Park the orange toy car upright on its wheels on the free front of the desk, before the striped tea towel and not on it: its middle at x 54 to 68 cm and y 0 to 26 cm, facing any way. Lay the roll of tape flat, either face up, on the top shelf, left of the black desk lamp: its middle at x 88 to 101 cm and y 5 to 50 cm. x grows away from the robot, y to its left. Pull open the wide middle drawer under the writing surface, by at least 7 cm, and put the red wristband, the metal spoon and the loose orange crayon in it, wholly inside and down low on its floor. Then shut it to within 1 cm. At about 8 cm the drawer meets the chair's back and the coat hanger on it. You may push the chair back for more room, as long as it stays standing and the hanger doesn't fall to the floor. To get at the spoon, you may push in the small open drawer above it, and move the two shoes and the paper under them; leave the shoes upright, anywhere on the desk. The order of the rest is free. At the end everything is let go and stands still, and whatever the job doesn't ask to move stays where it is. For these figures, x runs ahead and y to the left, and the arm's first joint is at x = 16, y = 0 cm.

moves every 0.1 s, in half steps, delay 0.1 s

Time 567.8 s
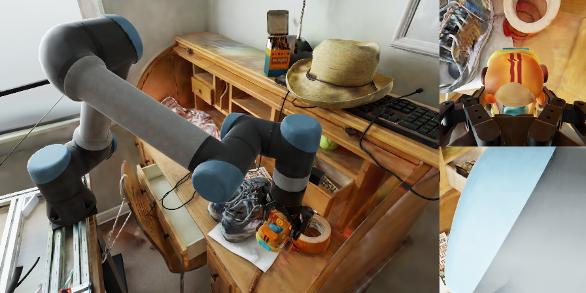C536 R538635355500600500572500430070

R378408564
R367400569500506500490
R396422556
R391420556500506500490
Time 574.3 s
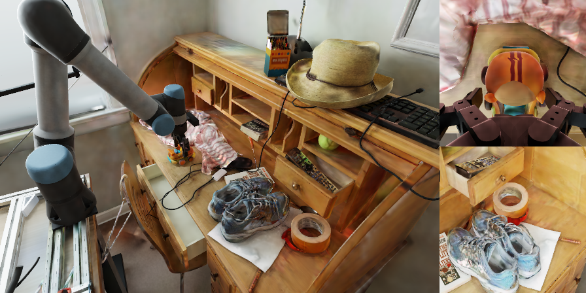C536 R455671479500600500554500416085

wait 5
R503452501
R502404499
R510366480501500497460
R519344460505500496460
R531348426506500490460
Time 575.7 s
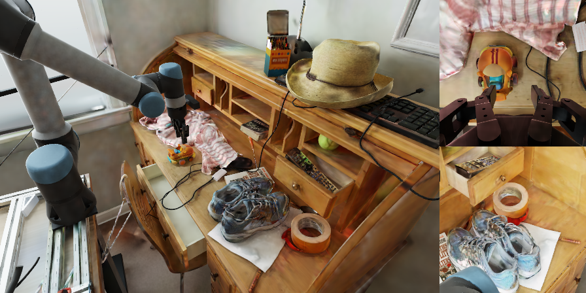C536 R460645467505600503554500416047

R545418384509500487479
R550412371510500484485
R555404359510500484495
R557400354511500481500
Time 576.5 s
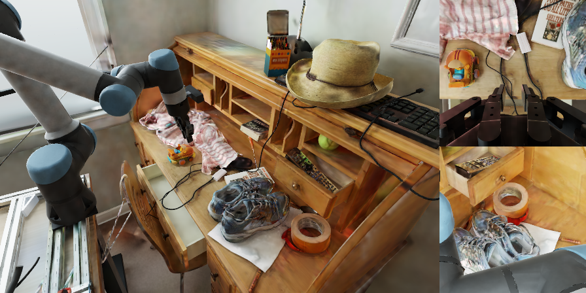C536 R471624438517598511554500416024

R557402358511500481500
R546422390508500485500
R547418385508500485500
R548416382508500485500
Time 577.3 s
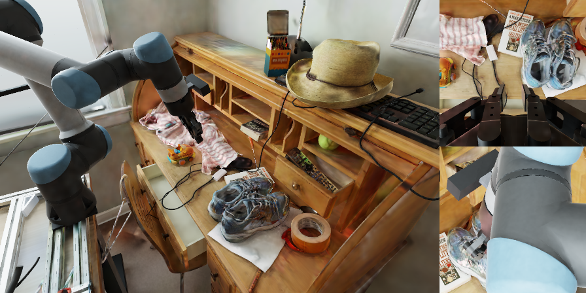C536 R483603408529594519555500416024

R548416380508500485500
R539434404508500489500
R528452429506500493500
R517472457
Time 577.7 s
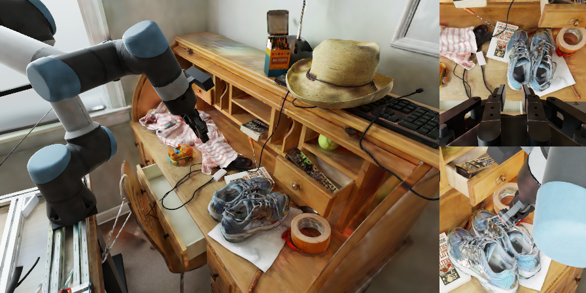C536 R488594395534591522555500416024

R511486477
R506494489
R506498493
R503500496
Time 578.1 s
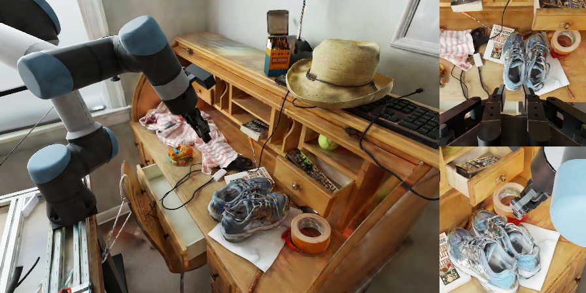C536 R490591392535591523555500416024

hold
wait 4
R505504497
R522518485504492500500
R546540467509484500500
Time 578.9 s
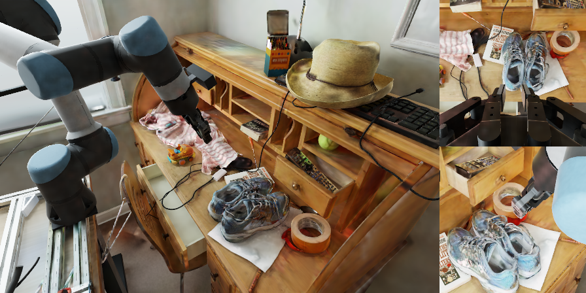C536 R490591391535591523555500416024

R575566443513476500500
R600596417519466498500
R620628393525460493500
R632660372530456488500
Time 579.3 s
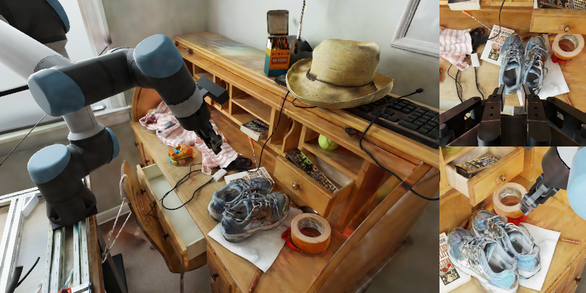C536 R498599385532589531562505422024

R635690355535454481500
R602654383528466485500
R594674376530468479500
R583692372532470474500
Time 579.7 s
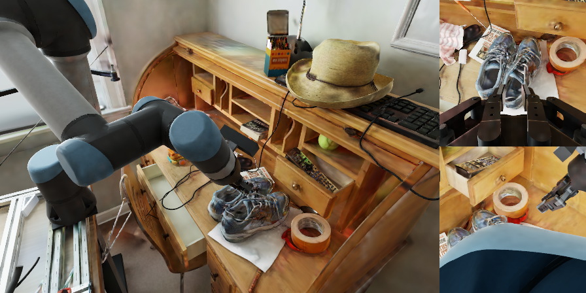C536 R513618370530583548575510435024

R579718363534472469500
R559678390527480472500
R549686393526482470500
R537684401523486469500
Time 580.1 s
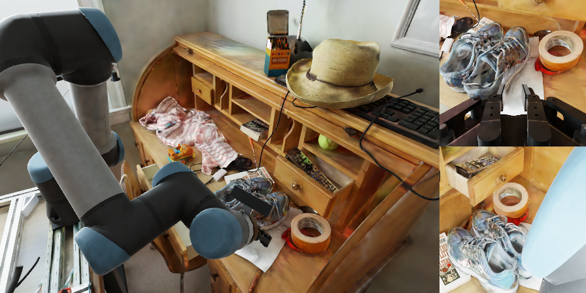C536 R523641355532572562583509446024

R529682407520488468500
R519668418519492471500
R510632438515496475500
R505588460510498484500
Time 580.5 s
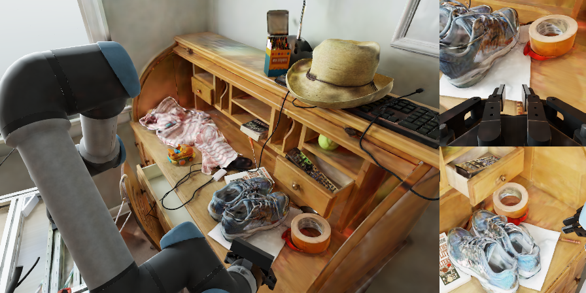C536 R527662344537562569587503451024

R502552477505498491500
R501528488
R501514493
R500506496
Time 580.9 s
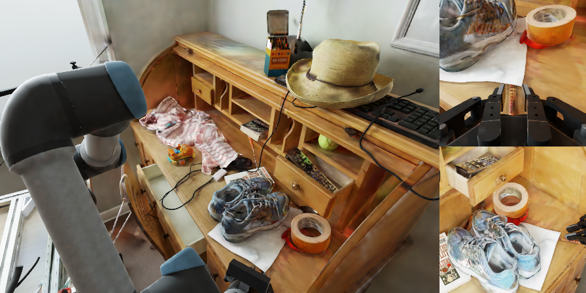C536 R527670341539558572588500452024

R501504497
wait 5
R498500501
R498502501
R498504501
R498506501
R496508502
R496510502
R496510502
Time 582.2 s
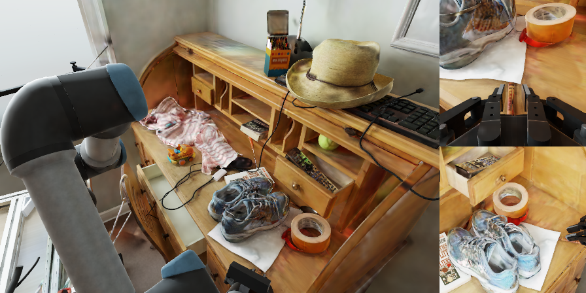C536 R527671340539558572588500452024

R496512502
R497510504
R497510504
R497510504
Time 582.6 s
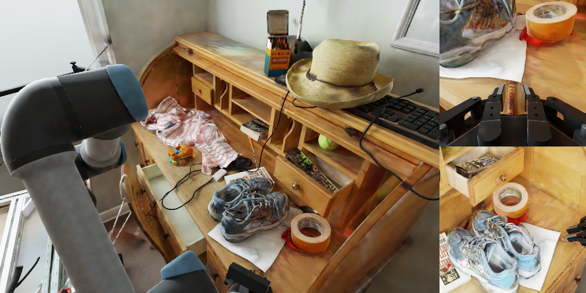C536 R527672340539558572588500452024

R497510504
R497510504
R497512504
R499512503
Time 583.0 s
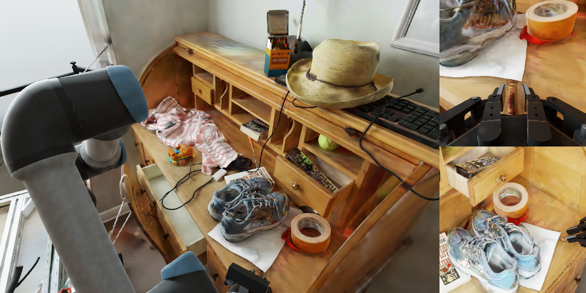C536 R527673340539558572588500452024

R498512501
R498512501
R498510501
R498510501
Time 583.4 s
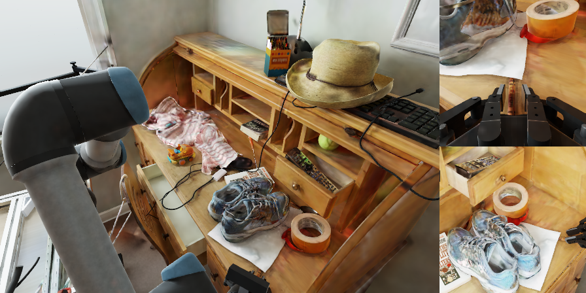C536 R527674340539558572588500452024

R499510503
R499510503
R499510503
R499512503
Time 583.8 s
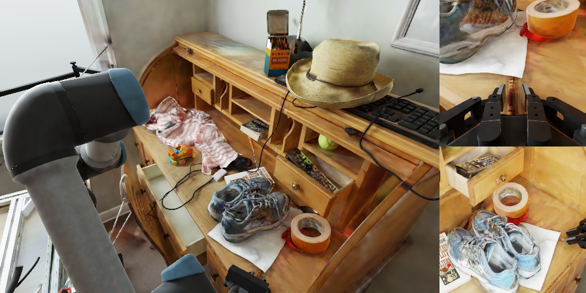C536 R527675340539558572588500452024

R499512503
R499512503
R500500500
hold
R498498501
hold
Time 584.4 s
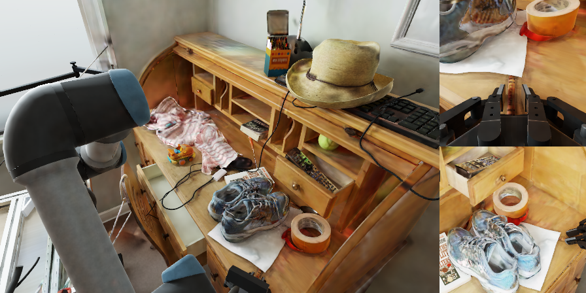C536 R527676340539558572588500452024

R500498500500500500476
R500500500500500500476
R500500500500500500476
hold
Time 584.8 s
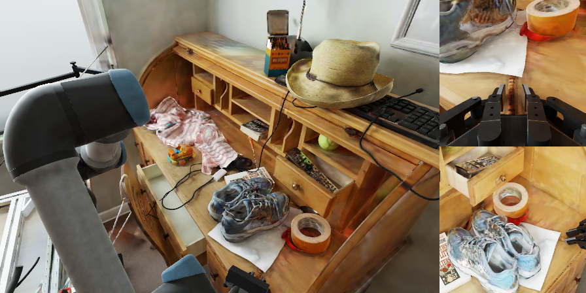C536 R527675340539558572588500452019

R500500500500500500485
R500500500500500500491
R500500500500500500491
R500500500500500500491
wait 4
R483458492
R466416485
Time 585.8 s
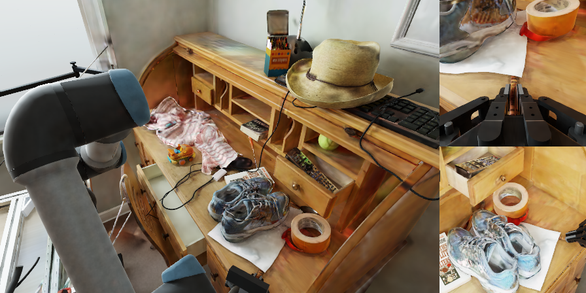C536 R527675340539558572588500452009

R455390488490510507491
R448378493483518515491
R444380504473528522491
R443386511466534527491
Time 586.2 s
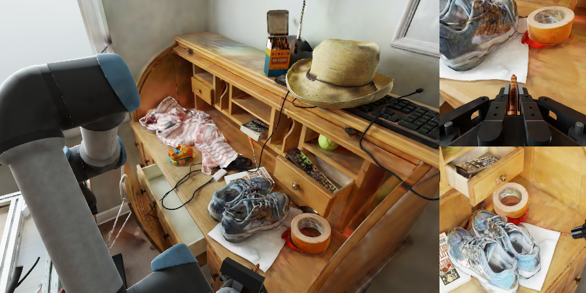C536 R523665339540561569586501449009

R442388518464538530491
R441390521462540531491
R443392525462542531491
R441392525462542531491
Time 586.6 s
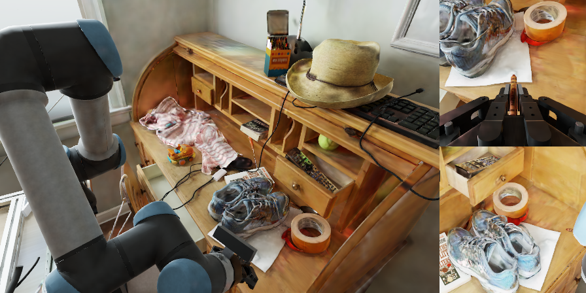C536 R516652340540575553577503437009

R441392525462542531491
R441392525462542531491
R455416521470532525491
R469442514479522517491
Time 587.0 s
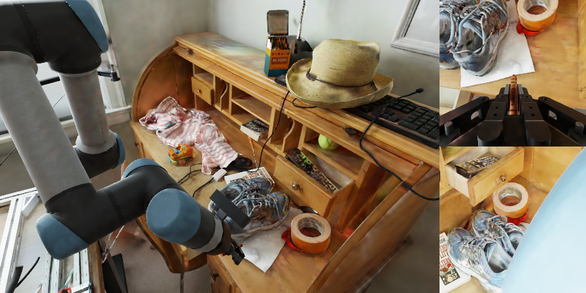C536 R509639343536587534565502424009

R483466510488512508491
R492482506493506503491
R495490504
R498494505
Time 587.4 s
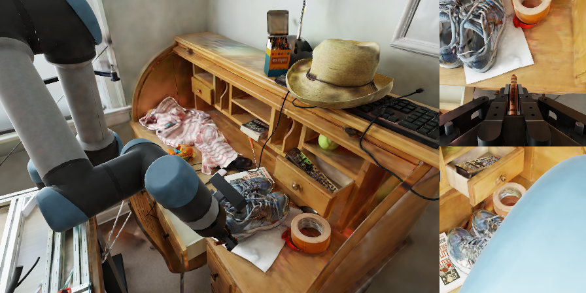C536 R506634344534591525559500419009

R500496504
hold
hold
hold
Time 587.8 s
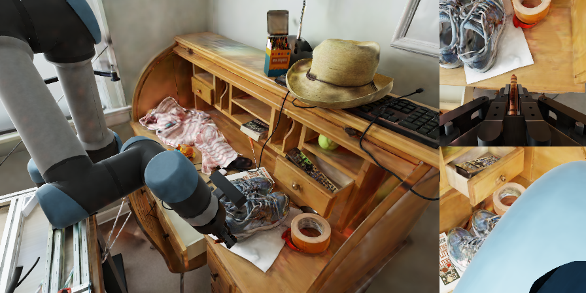C536 R506633344534591524559499419009

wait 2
R493512514501500502491
R476540553498500510491
R448578606494502520491
R411616659488504530491
R373644699481506535491
R389618663483504530491
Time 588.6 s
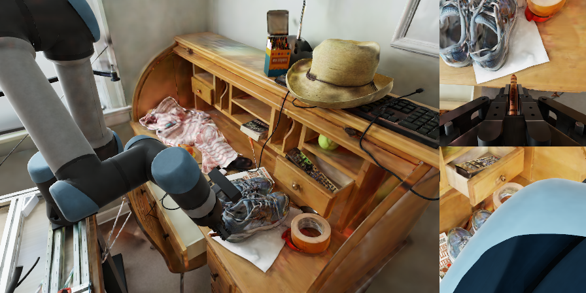C536 R500641355527594522558502419009

R365620668479506530491
R351614658478506528491
R345606646476506524491
R366584619479506521491
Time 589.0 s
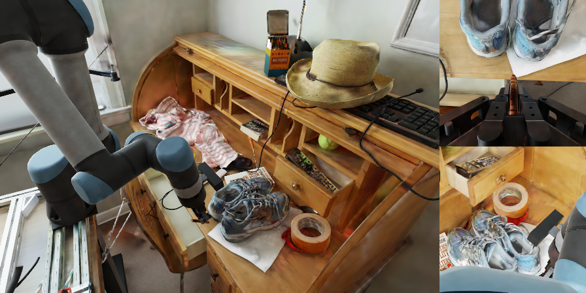C536 R485657377515598514556503417009

R402556579484504514491
R440532546490502507491
R466516522493502503491
R485508509
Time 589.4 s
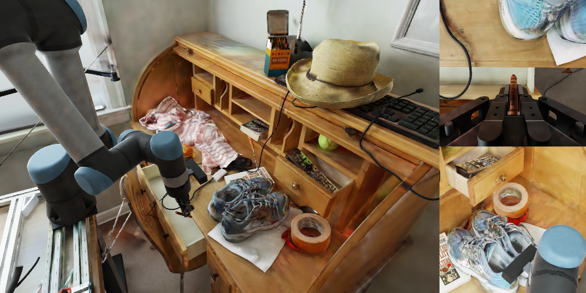C536 R472665388509599507555501416009

R493504503
hold
hold
hold
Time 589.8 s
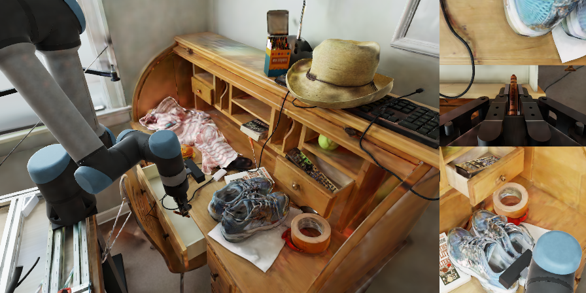C536 R470665389509600505554500416009

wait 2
R502512499502500499491
R503522501
R504534503504500498491
R504544503505500496491
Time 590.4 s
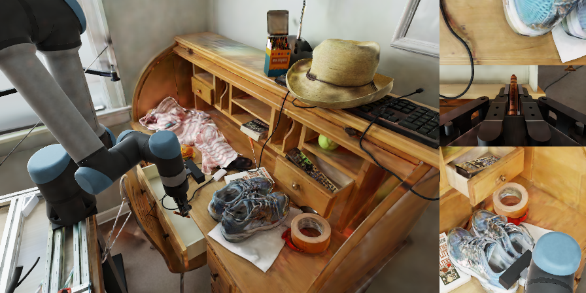C536 R470666389509599505554499416009

R504548505505500496491
R504550505505500496491
R504552505505500496491
R504552505
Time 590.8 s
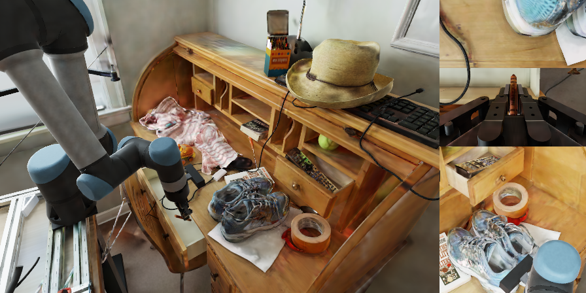C536 R471672389511599506554499416009

R504542503
R504542505505500496491
R506542504506500493491
R507546506507500492491
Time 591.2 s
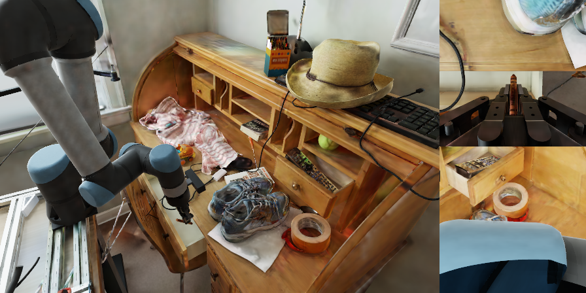C536 R472677390512599507554499416009

R508548507507500492491
R508550507507500492491
R510550506506500490491
R510550506506500490491
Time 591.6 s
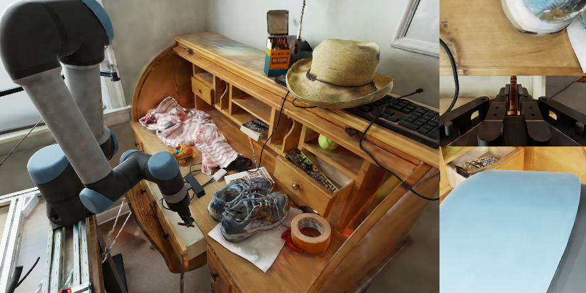C536 R473682390516598510554500416009

R510550506508500489491
R507540506507500492491
R507540506508500489491
R508540507511500486491
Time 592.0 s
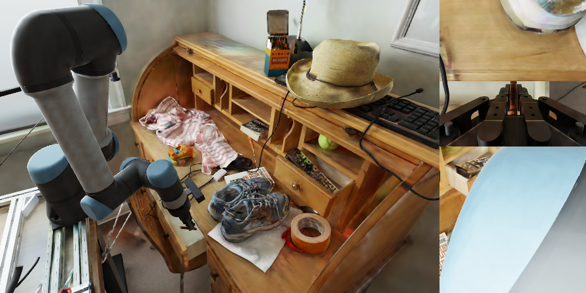C536 R474687391520597512554499416009

R508544507514498482491
R508548507515498480491
R508544507515500480491
R508546507515500480491
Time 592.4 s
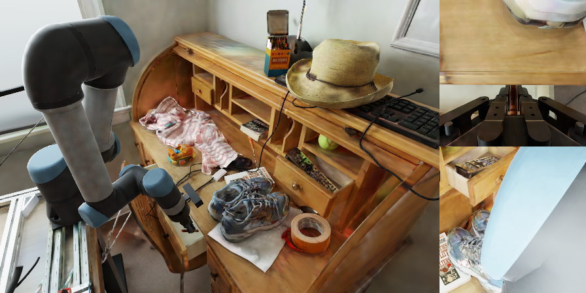C536 R475692392526595517555500416009

R508546507515500480491
R508548507515500480491
R508544507513500481491
R504534505510500484514
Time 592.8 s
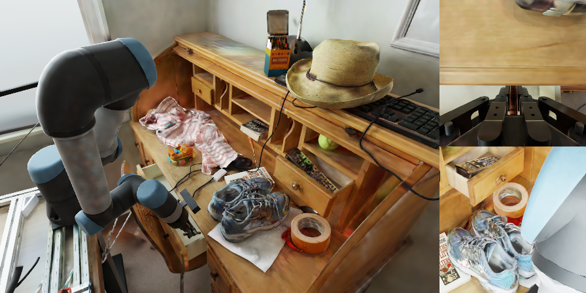C536 R476698393534591522555500416009

R502522504506500490511
R499514503504500494511
R499508503504500498511
R499506503502500499508
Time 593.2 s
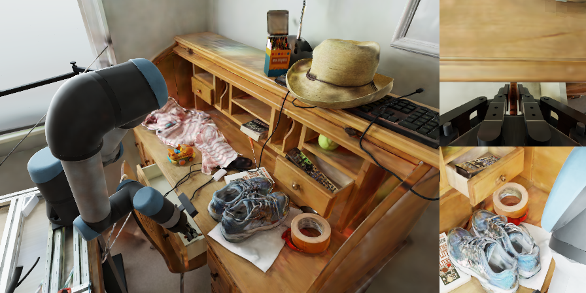C536 R477701393539589525554499416017

R499504503
hold
hold
hold
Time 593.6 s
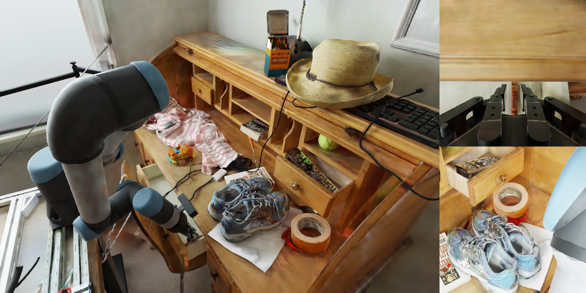C536 R477701393539588525554500416020

hold
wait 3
R496478495494500510500
R492456493487500519500
R486430489480500532500
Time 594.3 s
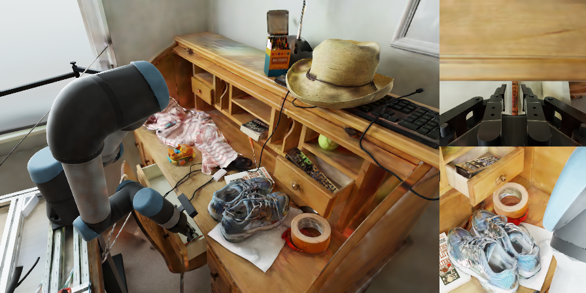C536 R476701393538589525554500416020

R482410486473500541500
R474378483470500545500
R468348480469500543500
R472330478479500530500
